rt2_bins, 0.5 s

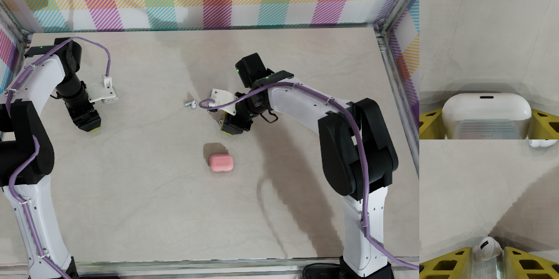R 416 -52 16, 10 48 -87, 98 -21 -1, 24. L 450 328 14, -2 0 -100, -89 -46 1, 60. Camera -6 2 812, 42 -1 -91, -3 -100 -1

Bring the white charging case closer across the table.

0 128 128 128 128 128 128 207 115 100 154 128 128 115 110
